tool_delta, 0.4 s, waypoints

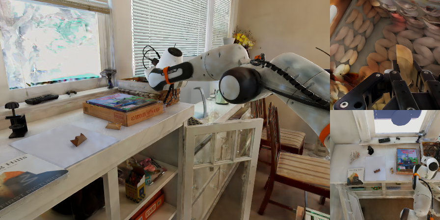R -84 260 1181, -37 69 62, 87 49 -2, 23. Camera 303, 0 29 96, 100 0 0

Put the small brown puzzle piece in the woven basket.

R499486496505502500477
